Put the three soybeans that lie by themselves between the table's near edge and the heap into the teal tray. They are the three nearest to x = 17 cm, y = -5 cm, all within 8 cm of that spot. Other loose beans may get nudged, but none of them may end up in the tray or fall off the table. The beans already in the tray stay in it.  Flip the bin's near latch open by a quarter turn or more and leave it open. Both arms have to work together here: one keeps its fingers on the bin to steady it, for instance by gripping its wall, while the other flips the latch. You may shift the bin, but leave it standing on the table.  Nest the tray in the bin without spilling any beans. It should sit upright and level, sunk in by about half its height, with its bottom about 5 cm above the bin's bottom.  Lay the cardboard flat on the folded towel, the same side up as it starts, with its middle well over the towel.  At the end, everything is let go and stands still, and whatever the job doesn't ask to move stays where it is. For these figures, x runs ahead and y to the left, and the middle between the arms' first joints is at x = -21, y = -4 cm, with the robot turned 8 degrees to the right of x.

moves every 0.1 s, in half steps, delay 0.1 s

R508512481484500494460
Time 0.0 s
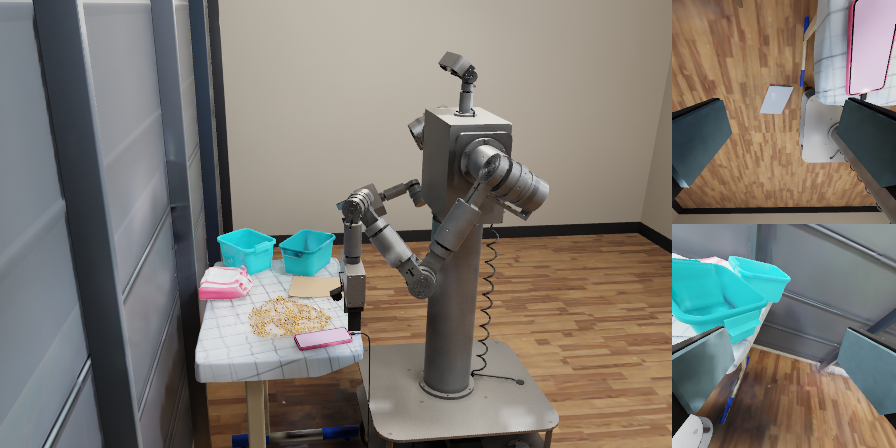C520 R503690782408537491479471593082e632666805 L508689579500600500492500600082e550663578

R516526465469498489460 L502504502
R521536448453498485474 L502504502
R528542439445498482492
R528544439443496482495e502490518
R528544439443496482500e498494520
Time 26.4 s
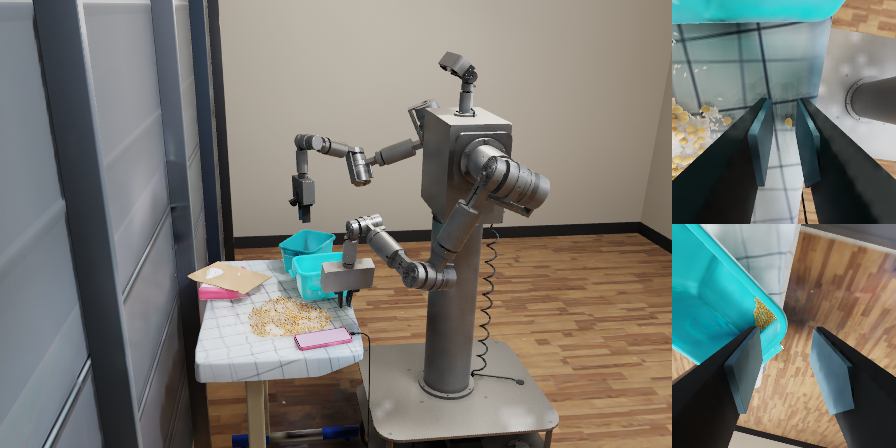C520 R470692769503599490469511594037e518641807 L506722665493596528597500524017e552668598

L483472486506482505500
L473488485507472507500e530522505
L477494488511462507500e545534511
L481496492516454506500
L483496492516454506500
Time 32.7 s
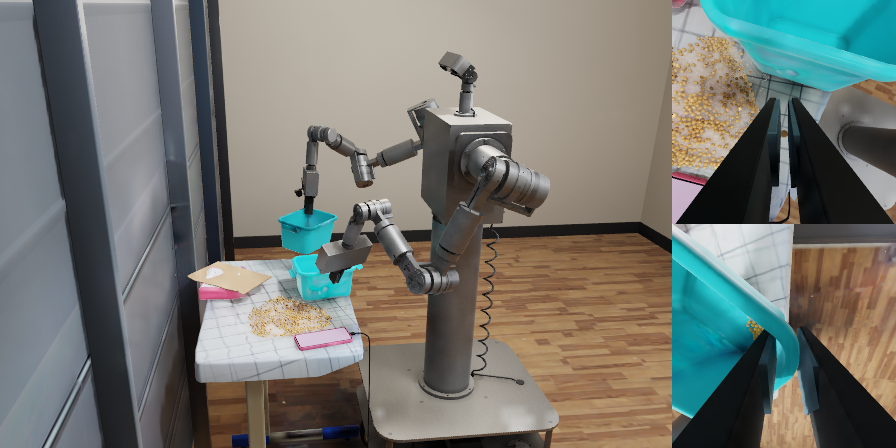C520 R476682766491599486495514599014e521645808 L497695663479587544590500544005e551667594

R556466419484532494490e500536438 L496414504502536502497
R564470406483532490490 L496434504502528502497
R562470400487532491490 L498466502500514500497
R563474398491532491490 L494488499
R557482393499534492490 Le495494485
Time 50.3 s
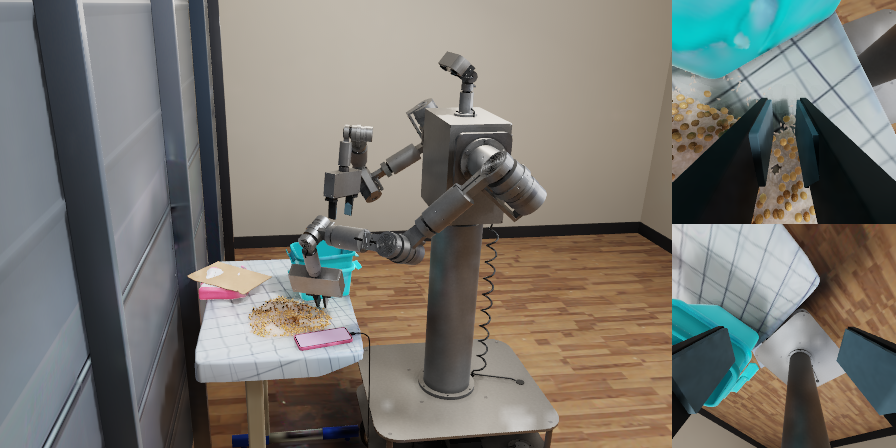C520 R502678742493599491561511578082e522652788 L489721663513588546596500472016e534647599

L502502504
L504502504
L504504504
L502504504
L502502502
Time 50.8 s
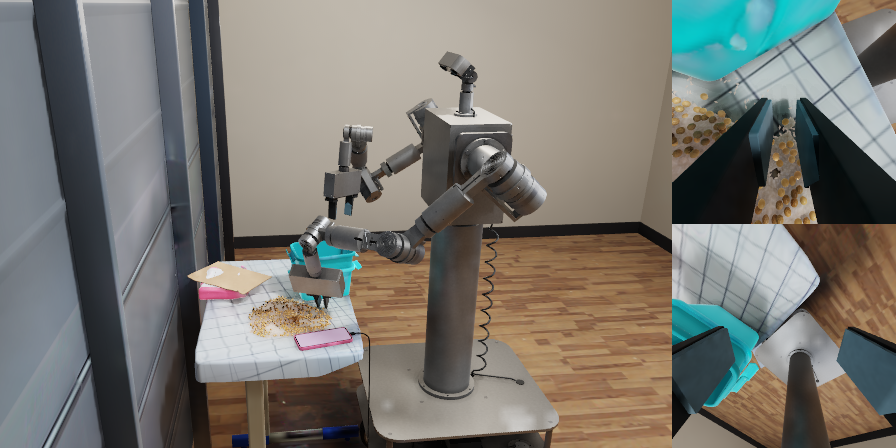C520 R502678742493599491561511578082e522652788 L489721664513588546596500472016e534647600

L504502502500502500500
L504504504
L502502504
L502502502
L500504500
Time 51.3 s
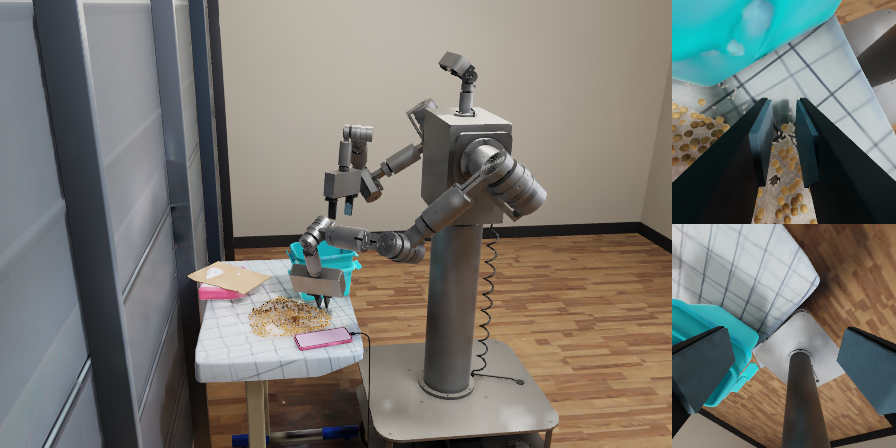C520 R502678742493599491561511578082e522652788 L490722665513588546596500472016e534647600

L500506500
L500506500
L500506500
hold
L500502500
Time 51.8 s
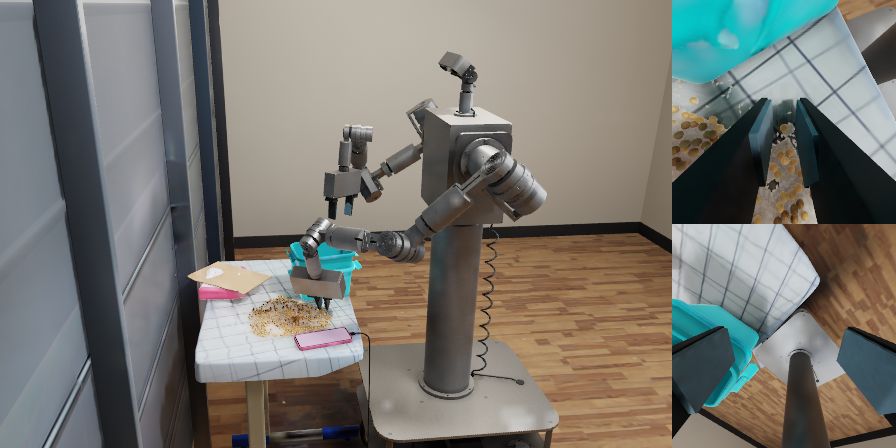C520 R502678742493599491561511578082e522652788 L490724664514588546596500471016e534647601

L502504502
L502504500
L500504500
L500504500
L500500500
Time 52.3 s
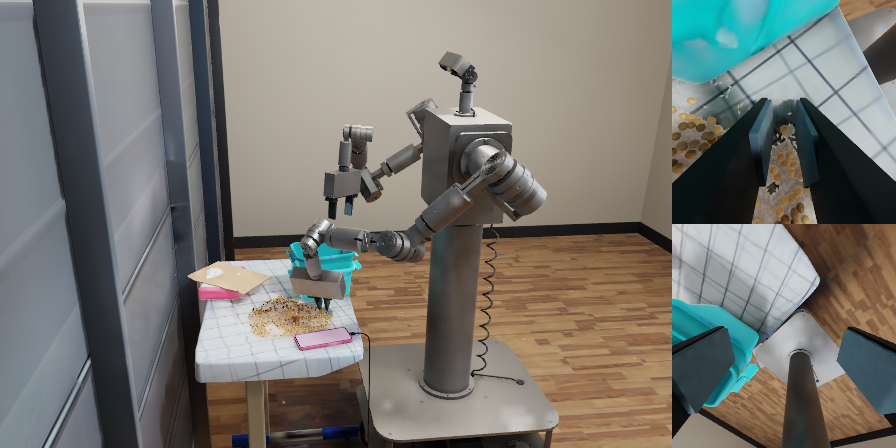C520 R502678742493599491561511578082e522652788 L490724665514588546596500472016e534647601

L500500500
L502500500
L502498498
L502498498
hold
hold
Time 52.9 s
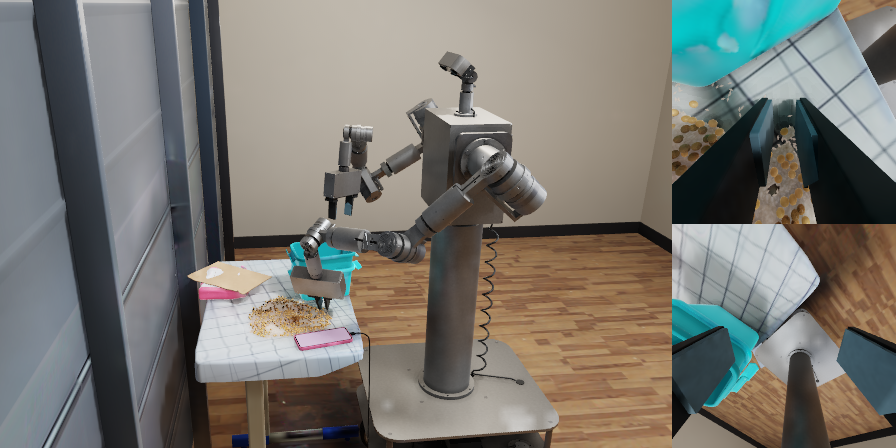C520 R502678742493599491561511578082e522652788 L490724665513588546596501471016e534648601

hold
L500500500500500500484
L500500500500500500484
hold
hold
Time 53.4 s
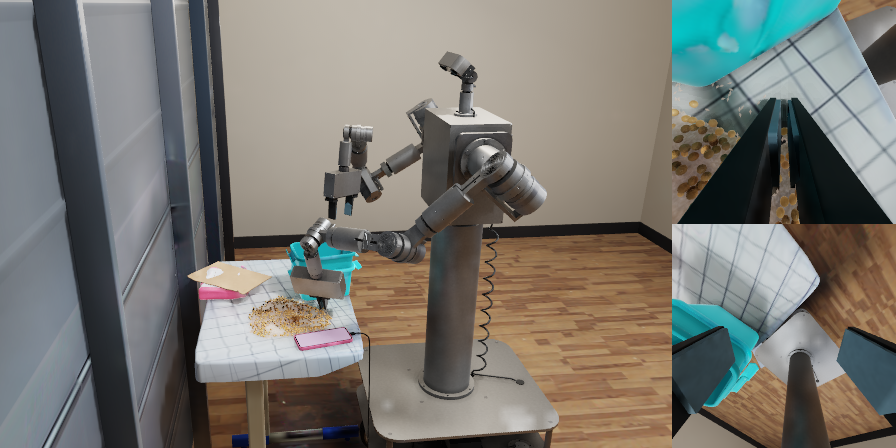C520 R502678742493599491561511578082e522652788 L490724665513588546596501471004e535648600

hold
L504484498
L509470495
L517468492
L525470488
L515484491
L502498496
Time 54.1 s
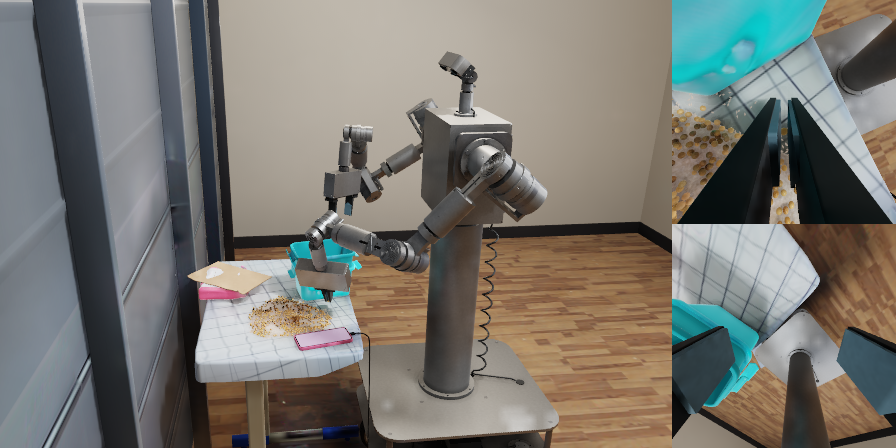C520 R502678742493599491561511578082e522652788 L494716663514587547596501471004e536651594

hold
hold
L500470504500494500497
L499438508502488502497
L499410510502482504497
L499392510501480506497
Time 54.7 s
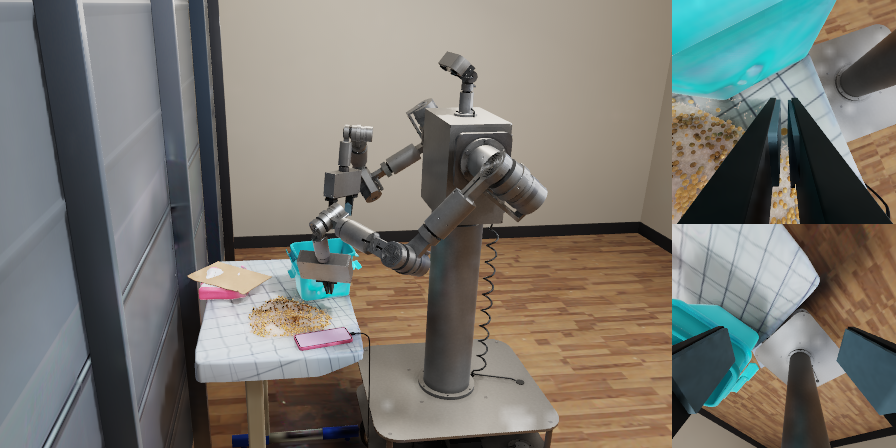C520 R502678742493599491561511578082e522652788 L495705665509587548598501480004e536650592

L496396518502480504497
L494404523502478500497e488482519
L487424545503478490497e481472546
L483440569504476484497
L483468573501476486497
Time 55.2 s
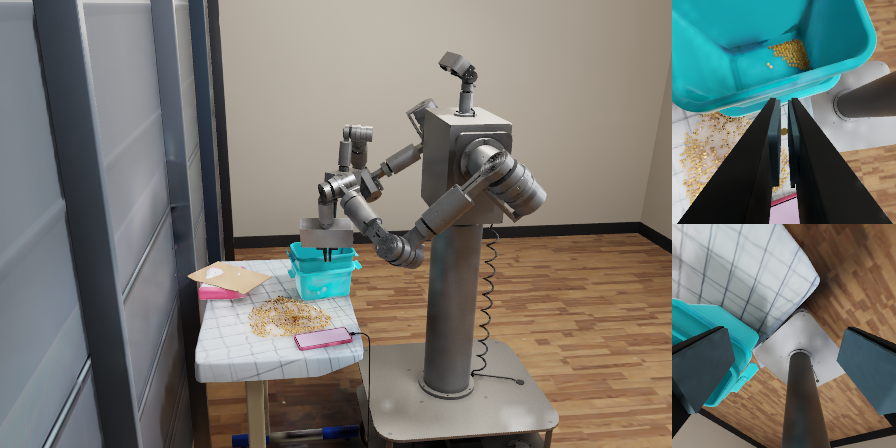C520 R502678742493599491561511578082e522652788 L492683674502587550600496502004e533646596

L485490571501476490497
L490526563498476500497
L492552558497478512497e517524528
L497564548497486510497e520530522
L498564538497492508497
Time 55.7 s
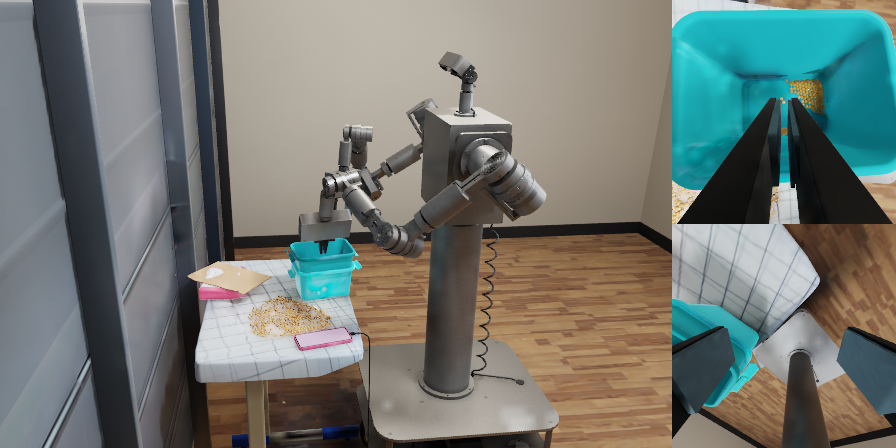C520 R502678742493599491561511578082e522652788 L488690690490587548597499522004e534645609

L496560538500494504497
L496560536
L495554532
L495550528
L499528514
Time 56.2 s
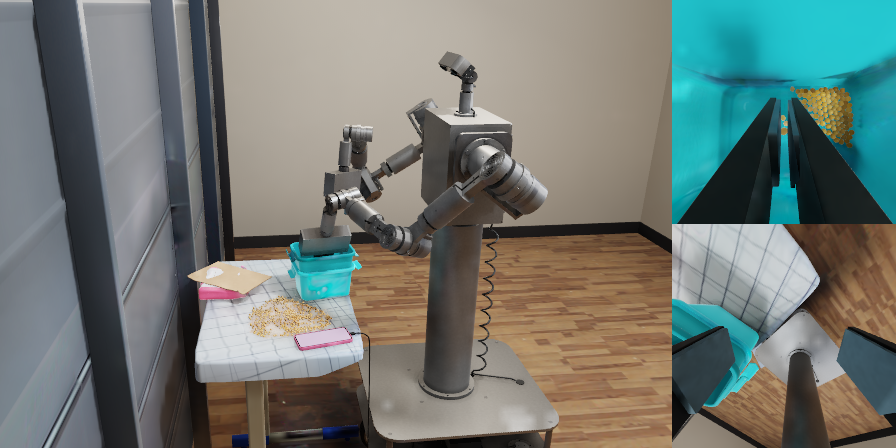C520 R502678742493599491561511578082e522652788 L486705698487587548597500525004e537648615

L502508504
hold
hold
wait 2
L500500500500500500514
L500500500500500500512
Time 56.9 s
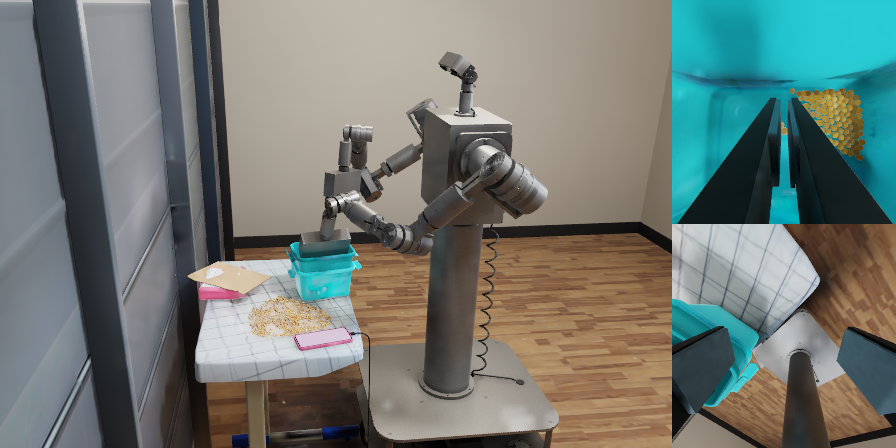C520 R502678742493599491561511578082e522652788 L487706699487587548597500525010e538648617

L500500500500500500505
hold
hold
hold
L504470484
L507442467
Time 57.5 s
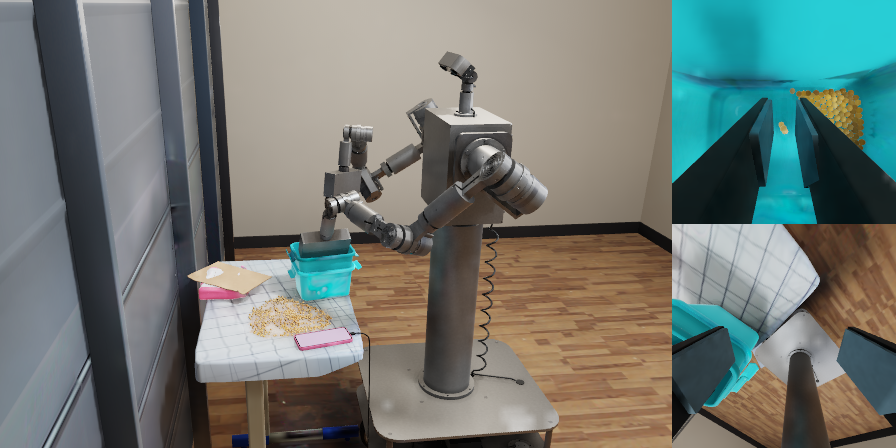C520 R502678742493599491561511578082e522652788 L488704699488587548597500524016e537648615

L506428458
L508422457
L511412449
L512404441
L514418423
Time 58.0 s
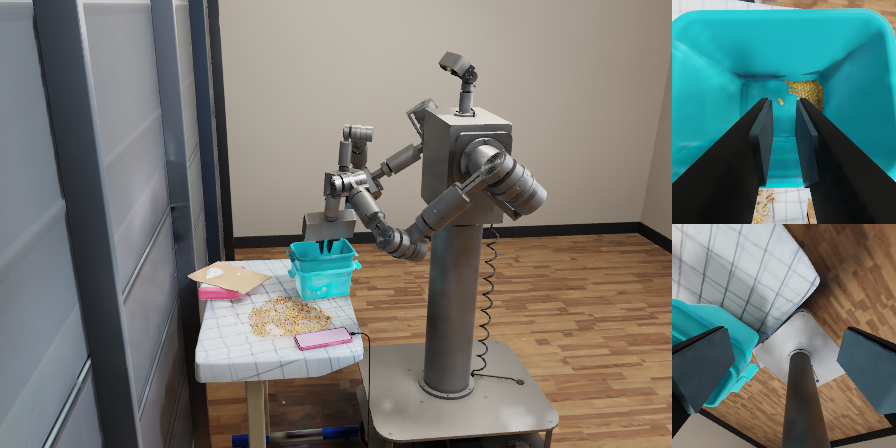C520 R502678742493599491561511578082e522652788 L491682686488587548597500525016e534647604

L519432407502500504500
L517464415500500502540
L513490429498500500540
L508498461500498498540
L501500488500498500532
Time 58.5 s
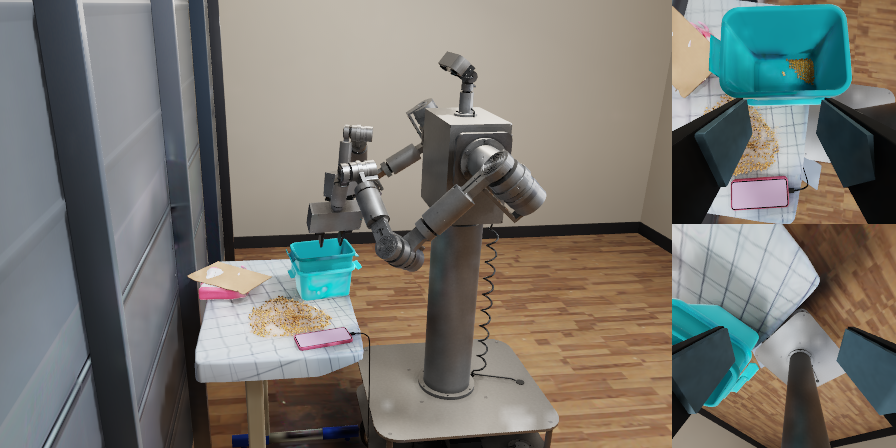C520 R502678742493599491561511578082e522652788 L495673666487587547597501525065e533646591

L500502500500500500517
hold
hold
hold
hold
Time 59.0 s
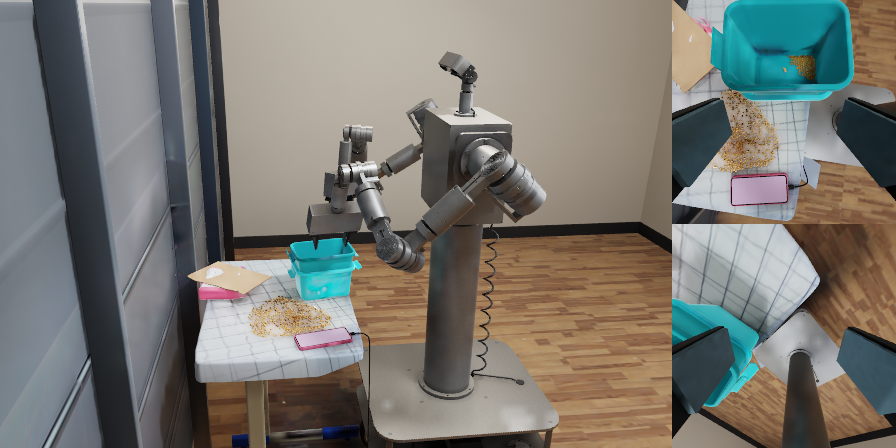C520 R502678742493599491561511578082e522652788 L495673666487587548597501525082e533646590

hold
hold
hold
hold
hold
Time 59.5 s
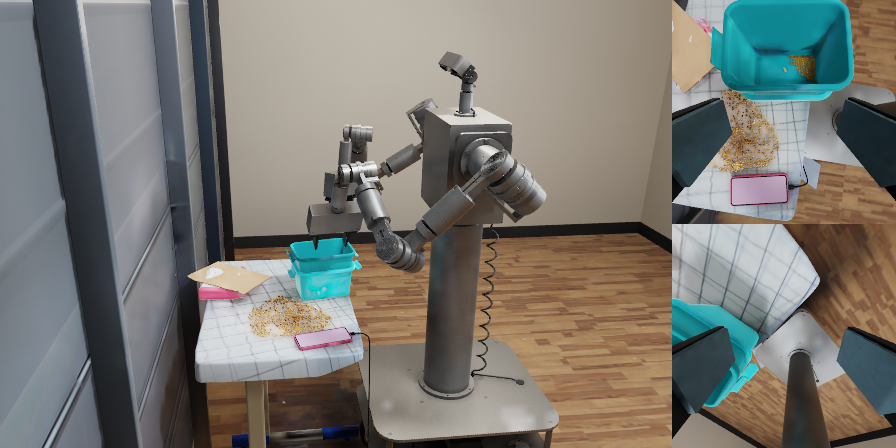C520 R502678742493599491561511578082e522652788 L495673666487587548597501525082e533646590

hold
hold
hold
hold
hold
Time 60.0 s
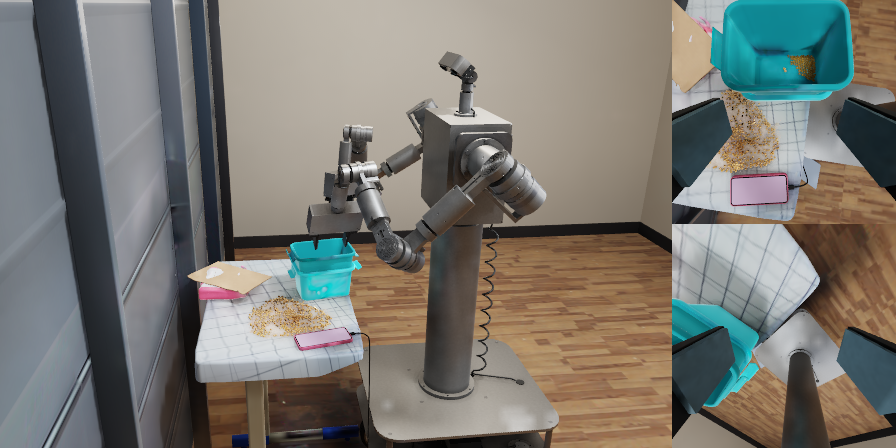C520 R502678742493599491561511578082e522652788 L495673666487587548597501525082e533646590

done
